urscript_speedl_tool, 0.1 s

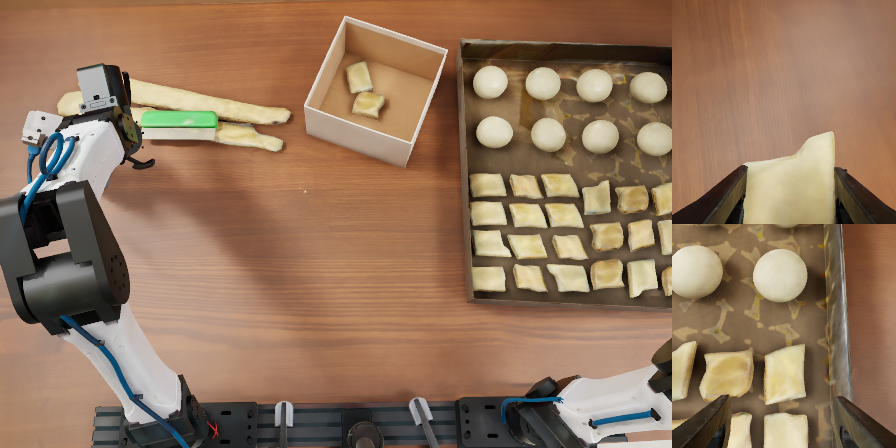R 549 795 287, 0 77 64, 100 0 0, 51. L -430 858 366, -68 72 9, 15 1 99, 39. Camera 919, -1 96 29, 100 1 0

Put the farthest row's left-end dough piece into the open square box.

speedl(in_tool([0.000, 0.000, 0.000, 0.00, 0.00, 0.00]), a=5) # right
rq_move(113) # right
speedl(in_tool([-0.048, 0.073, -0.119, -0.31, 0.00, 0.30]), a=5) # left
rq_move(153) # left
